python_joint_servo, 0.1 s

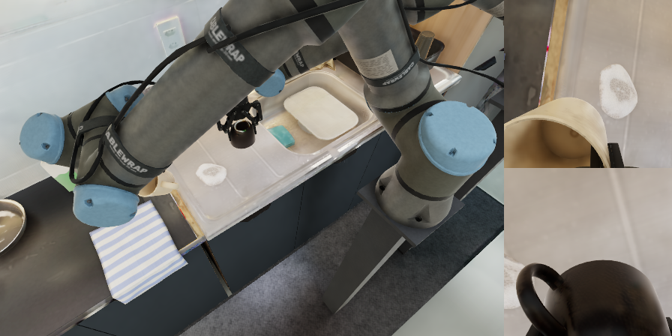R joints -31 -156 -50 -68 109 76, 468 418 112, -30 9 -95, -31 -95 1, 77. L joints -21 -124 -94 -71 69 61, 415 698 213, 24 -42 -87, 14 -88 46, 7. Camera -98 713 800, 52 -29 -80, -56 -83 -6
right.servo_j([-0.544, -2.723, -0.872, -1.190, 1.907, 1.328])
right.gripper.move(0.077)
left.servo_j([-0.367, -2.169, -1.638, -1.245, 1.212, 1.065])
left.gripper.move(0.007)

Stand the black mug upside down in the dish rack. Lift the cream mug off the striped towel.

right.servo_j([-0.558, -2.583, -1.110, -1.096, 1.905, 1.312])
right.gripper.move(0.036)
left.servo_j([-0.339, -2.144, -1.666, -1.399, 1.125, 1.213])
left.gripper.move(0.000)
